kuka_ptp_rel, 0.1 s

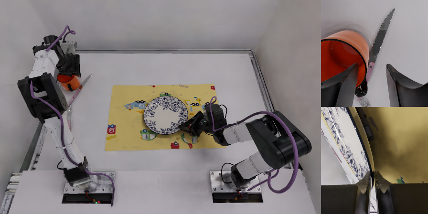R joints 24 91 18 32 -24 73, 241 -89 34, 46 65 -60, -39 -46 -80, 5. L joints 18 131 116 -47 10 17, 508 446 92, 47 -2 -88, -3 -100 1, 42. Camera -111 12 851, 49 0 -87, 0 -100 0

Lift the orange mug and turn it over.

R: PTP_REL {A1 -0.52, A2 1.89, A3 0.17, A4 2.16, A5 -0.58, A6 0.15}
R: GRIP(0.0)
L: PTP_REL {A1 0.14, A2 0.18, A3 -0.82, A4 1.29, A5 0.10, A6 -0.16}
L: GRIP(42.1)
